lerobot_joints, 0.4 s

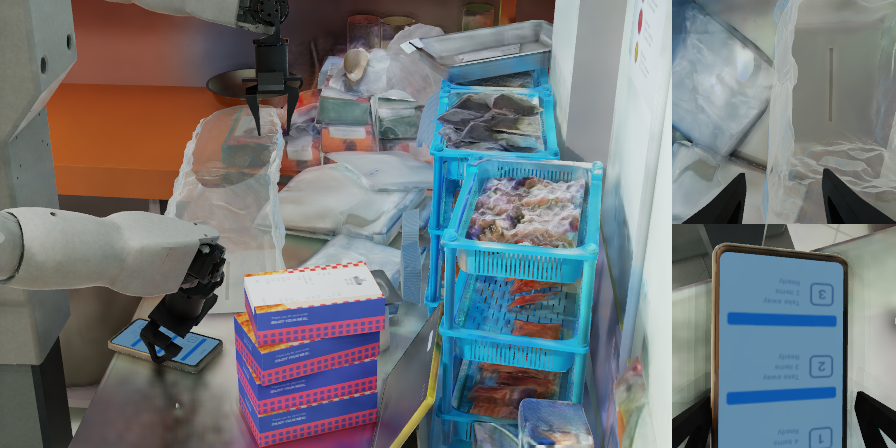R joints -11 -32 57 87 47 33 66, 291 -46 24, -34 30 -89, 32 93 19, 89. L joints 3 54 -24 -115 -21 39 76, 419 256 275, 4 -26 -96, -99 -14 -1, 47. Camera 685 -1462 938, -8 89 -44, 100 9 0
{"right_j1.pos": -10.5, "right_j2.pos": -32.2, "right_j3.pos": 57.3, "right_j4.pos": 87.2, "right_j5.pos": 47.1, "right_j6.pos": 33.2, "right_j7.pos": 65.6, "right_grip.pos": 99, "left_j1.pos": 2.7, "left_j2.pos": 53.9, "left_j3.pos": -23.9, "left_j4.pos": -115.1, "left_j5.pos": -21.3, "left_j6.pos": 39.3, "left_j7.pos": 76.2, "left_grip.pos": 52}

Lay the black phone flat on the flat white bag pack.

{"right_j1.pos": -12.0, "right_j2.pos": -30.5, "right_j3.pos": 58.4, "right_j4.pos": 85.9, "right_j5.pos": 46.4, "right_j6.pos": 31.0, "right_j7.pos": 69.0, "right_grip.pos": 98, "left_j1.pos": 1.2, "left_j2.pos": 51.9, "left_j3.pos": -23.2, "left_j4.pos": -113.9, "left_j5.pos": -23.5, "left_j6.pos": 37.9, "left_j7.pos": 76.3, "left_grip.pos": 54}
